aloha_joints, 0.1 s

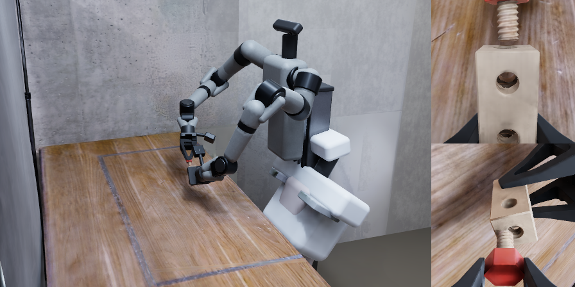R joints -30 51 -50 -113 -50 -29 -32, 408 -4 113, 20 67 -72, 18 69 70, 23. L joints 59 165 37 -109 84 -42 -25, 409 67 59, 8 -85 -52, -100 -5 -7, 30. Camera 927 1693 824, -33 -88 -34, -94 35 0
[1.035, 2.878, 0.650, -1.899, 1.464, -0.731, -0.436, 0.33, -0.526, 0.887, -0.871, -1.968, -0.870, -0.504, -0.566, 0.26]

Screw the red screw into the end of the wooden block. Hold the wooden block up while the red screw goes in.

[1.033, 2.879, 0.649, -1.900, 1.463, -0.731, -0.434, 0.00, -0.532, 0.870, -0.884, -1.977, -0.876, -0.480, -0.599, 0.00]
